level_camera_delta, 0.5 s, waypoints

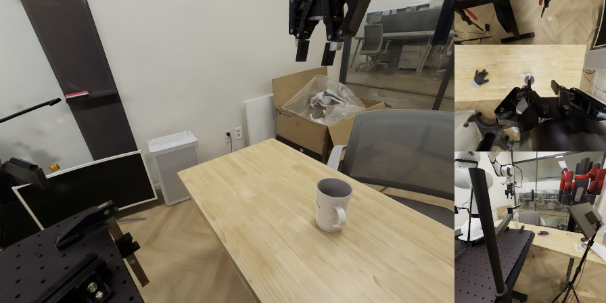R 148 60 424, -13 99 1, -46 -7 89, 53. Camera 502, -5 47 88, 99 11 0

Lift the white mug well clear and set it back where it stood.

R528571535495500489499
